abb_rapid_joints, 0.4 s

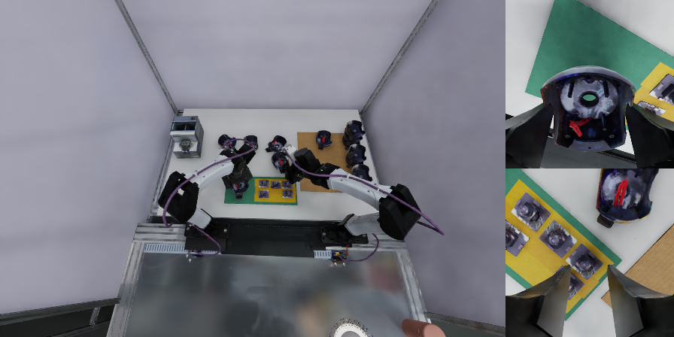R joints 43 78 47 -17 1 2, 252 -69 106, 50 46 -74, 66 -75 -1, 41. L joints -35 84 55 -53 -14 -62, 214 173 75, 24 13 -96, 47 -88 0, 75. Camera -182 57 966, 47 5 -88, 4 -100 -3
T_ROB_R: MoveAbsJ [43.4,78.0,47.3,-17.0,0.6,2.0], vmax, fine, tool0;
T_ROB_R: g_MoveTo 40.6;
T_ROB_L: MoveAbsJ [-34.7,84.3,55.0,-52.7,-13.8,-62.0], vmax, fine, tool0;
T_ROB_L: g_MoveTo 75.2;

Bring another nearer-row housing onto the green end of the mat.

T_ROB_R: MoveAbsJ [45.8,80.3,43.7,-13.0,3.4,5.4], vmax, fine, tool0;
T_ROB_R: g_MoveTo 40.0;
T_ROB_L: MoveAbsJ [-35.0,82.8,46.7,-42.8,-15.6,-64.2], vmax, fine, tool0;
T_ROB_L: g_MoveTo 64.4;
